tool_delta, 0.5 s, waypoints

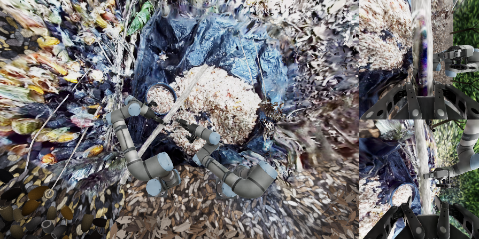R -84 1473 438, -80 35 48, -29 -94 19, 71. L -190 1501 437, 71 59 -37, 44 -79 -42, 48. Camera 1970, -5 95 30, 100 5 0

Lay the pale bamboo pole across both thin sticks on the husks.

R502464331501500500501 L406467367529521490459
